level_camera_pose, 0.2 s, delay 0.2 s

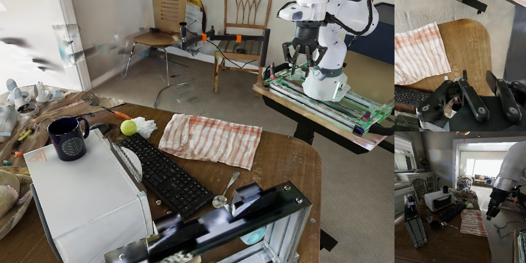R 345 453 927, 2 99 -12, 84 -8 -53, 42. Camera 791, 1 60 80, 100 -1 0
R586613482502599488584492447042

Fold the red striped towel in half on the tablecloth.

R577629482500600491589496454042
